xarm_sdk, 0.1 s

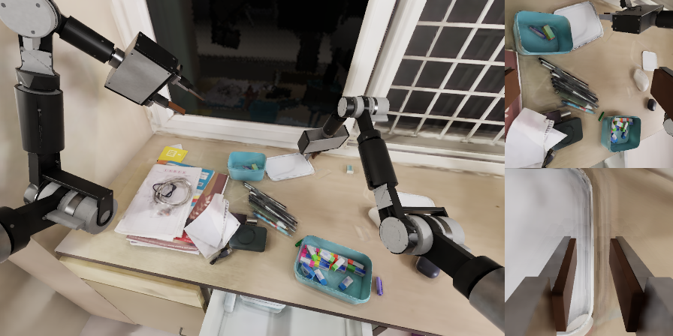R 816 -220 38, 38 9 -92, 24 -97 0, 18. L 667 151 340, 26 -66 -70, -22 -75 63, 74. Base. Camera 134 2 629, 72 0 -69, 0 -100 0
right.set_servo_cartesian([816.3, -220.4, 38.5, -179.9, -23.0, 13.7])
right.set_gripper_position(210)
left.set_servo_cartesian([667.0, 151.4, 340.2, 138.2, -19.7, 0.4])
left.set_gripper_position(850)
base.move(0.0, 0.0, 0.0)

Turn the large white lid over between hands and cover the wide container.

right.set_servo_cartesian([816.7, -220.5, 26.5, -179.9, -23.0, 13.8])
right.set_gripper_position(194)
left.set_servo_cartesian([667.1, 151.4, 340.5, 138.3, -19.7, 0.4])
